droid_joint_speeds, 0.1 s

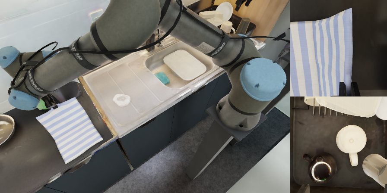R joints -82 -95 -132 -36 90 8, 455 -331 256, 14 0 -99, 0 -100 0, 88. L joints -32 -146 -62 -63 90 -31, 533 860 151, 0 0 -100, 100 -1 0, 9. Camera -98 713 800, 52 -29 -80, -56 -83 -6

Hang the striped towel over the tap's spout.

[-0.02, 0.07, -0.12, 0.16, 0.05, -0.12, 0.00, 0.00, 0.00, 0.01, -0.01, 0.00, 0.00, 1.00]
